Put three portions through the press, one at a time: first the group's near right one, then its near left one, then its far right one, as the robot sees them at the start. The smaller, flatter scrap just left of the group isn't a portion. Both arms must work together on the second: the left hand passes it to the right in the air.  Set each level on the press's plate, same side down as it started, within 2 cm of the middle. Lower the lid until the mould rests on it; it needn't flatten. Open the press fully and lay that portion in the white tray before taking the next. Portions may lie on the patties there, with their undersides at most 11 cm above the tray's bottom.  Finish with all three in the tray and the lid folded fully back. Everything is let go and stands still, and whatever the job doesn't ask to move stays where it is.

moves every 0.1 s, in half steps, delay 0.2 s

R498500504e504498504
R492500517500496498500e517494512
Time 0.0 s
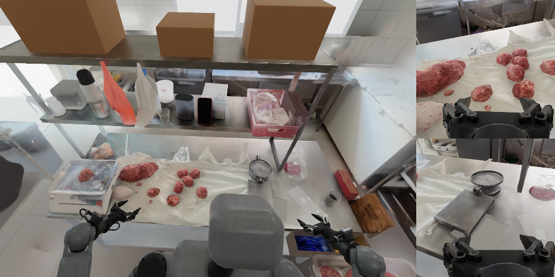C545 R630745350473559576594501533090e614707207 L406741363535554576591501458089e397711223

R481498536500490498500e537490527
R469498555500486496500e556484541
R461500570502482496500e570478558
R442504582502476496500e579474573
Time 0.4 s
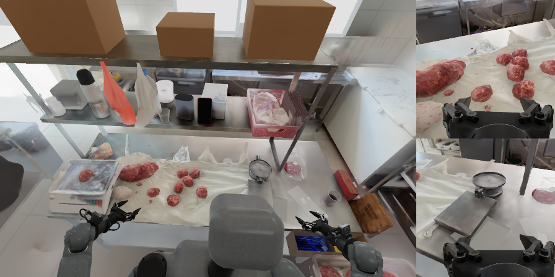C545 R627745356471559575593499537090e621705213 L406741363535554576591501458089e397711223

R428508591500474496500e587470592
R409510599500472496500e589468610
R391516601500470496500e585468626
R371522599498468496500e578470643
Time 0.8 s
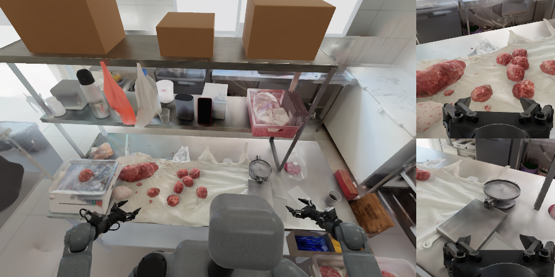C545 R615745374461559571586495551090e635700229 L406741363535554576591501458089e397711223

R352528595498466498500e567474656
R335532584498464498500e552476668
R324538571498466498500e537480673
R313540556496466500500e519486675
